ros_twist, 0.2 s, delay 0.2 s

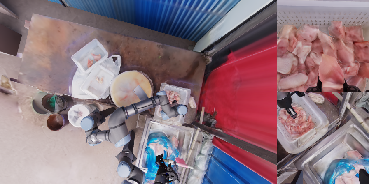R 376 -319 455, 46 1 -89, 0 -100 -1, 87. L 696 -126 130, 0 0 -100, -80 -60 0, 30. Camera 507 152 1364, 2 3 -100, 78 -63 -1

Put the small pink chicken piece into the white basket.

right_twist: {linear: {x: 0.000, y: 0.000, z: 0.000}, angular: {x: 0.00, y: 0.00, z: 0.00}}
right_gripper: {position: 0.087}
left_twist: {linear: {x: -0.003, y: 0.002, z: -0.034}, angular: {x: 0.00, y: 0.00, z: 0.00}}
left_gripper: {position: 0.000}
